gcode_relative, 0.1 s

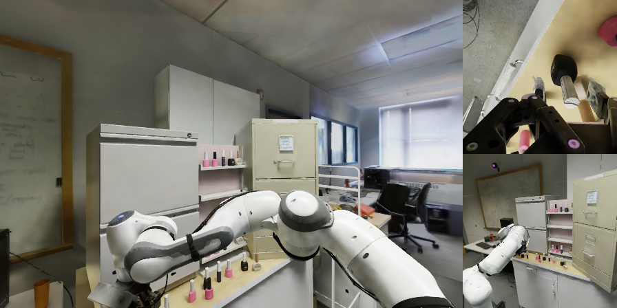R 673 290 64, 14 -21 -97, 87 48 2, 55. Camera 35 452 573, 77 -63 1, -63 -77 -1

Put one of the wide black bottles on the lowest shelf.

G91 G1 X0.1 Y-0.3 Z8.6 A0.0 B-0.1 C1.8 S53.8
